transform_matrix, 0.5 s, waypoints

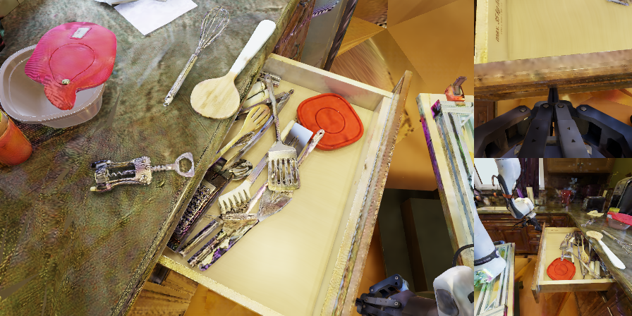R 377 260 -99, 48 -22 -85, -44 -90 -1, 0. Camera 593 288 514, 3 -45 -89, -100 -7 0
matrix: 0.758 -0.439 0.481 0.377 -0.379 -0.898 -0.223 0.260 0.530 -0.013 -0.848 -0.099; gripper: 0.000

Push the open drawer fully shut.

matrix: 0.714 -0.444 0.542 0.460 -0.351 -0.896 -0.271 0.234 0.606 0.003 -0.796 -0.100
